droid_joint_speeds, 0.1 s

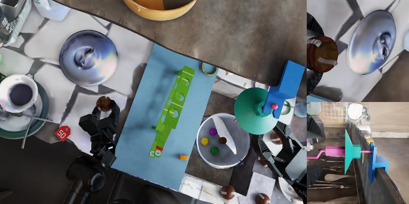R joints -15 -51 3 -149 -77 23 6, 357 -27 716, 42 88 24, 90 -43 0, 47. L joints 46 23 16 -134 69 13 38, 327 396 244, 75 26 -61, 56 -73 39, 60. Camera 217 299 1380, 16 -7 -98, 33 -94 12

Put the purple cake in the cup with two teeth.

[0.02, 0.00, 0.03, 0.03, 0.02, 0.02, 0.00, 0.50, 0.01, 0.00, 0.00, -0.01, 0.00, 0.00, 0.00, 0.80]
